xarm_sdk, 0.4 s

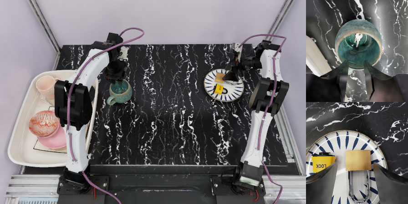R 527 -327 69, 25 82 -51, 94 -34 -8, 65. L 435 195 120, 29 -7 -96, -25 -97 -1, 30. Camera -176 11 962, 51 2 -86, 1 -100 -2
right.set_servo_cartesian([526.9, -327.3, 68.9, -171.2, -58.9, 62.7])
right.set_gripper_position(637)
left.set_servo_cartesian([434.7, 194.7, 120.5, -179.5, -17.2, -14.6])
left.set_gripper_position(292)

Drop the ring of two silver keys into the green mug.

right.set_servo_cartesian([526.8, -328.0, 84.7, -173.3, -61.2, 65.0])
right.set_gripper_position(639)
left.set_servo_cartesian([429.0, 196.1, 164.6, -179.6, -21.3, -14.6])
left.set_gripper_position(284)
